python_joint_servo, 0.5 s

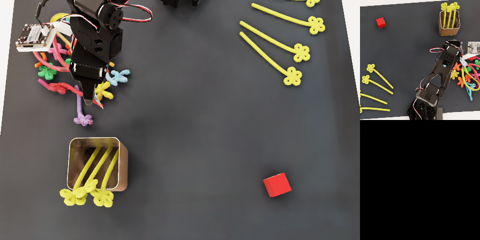R joints 30 1 9 58 29, 225 -128 82, 33 -20 -92, -94 3 -35, 24. Camera 385 14 561, -24 -1 -97, -4 100 0
arm.servo_j([0.526, 0.017, 0.151, 1.010, 0.499])
arm.gripper.move(0.024)

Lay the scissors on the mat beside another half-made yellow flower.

arm.servo_j([0.578, 0.101, 0.061, 1.149, 0.188])
arm.gripper.move(0.025)
